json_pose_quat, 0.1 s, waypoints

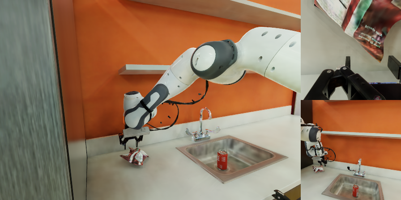R 764 265 162, 29 -1 -96, 4 100 0, 67. Camera -44 462 547, 92 -38 -13, -38 -92 -3
{"arm": {"position": [0.764, 0.265, 0.162], "rotation": [0.144, 0.021, 0.989, -0.002], "gripper": 0.067}}

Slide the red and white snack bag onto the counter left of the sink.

{"arm": {"position": [0.748, 0.276, 0.136], "rotation": [0.176, 0.008, 0.984, 0.002]}}
